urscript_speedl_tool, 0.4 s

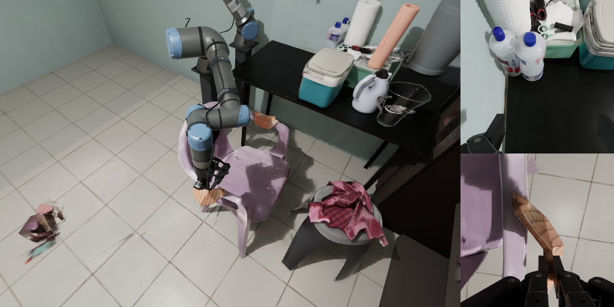R -92 811 481, 0 100 1, -46 0 -89, 9. L 449 369 1506, 40 87 -30, -61 0 -80, 88. Camera 802, 1 78 63, 100 -1 0

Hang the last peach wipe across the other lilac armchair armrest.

speedl(in_tool([0.002, -0.057, 0.001, 0.00, 0.00, 0.00]), a=5) # right
rq_move(255) # right
speedl(in_tool([0.000, 0.000, 0.000, 0.00, 0.00, 0.00]), a=5) # left
rq_move(0) # left
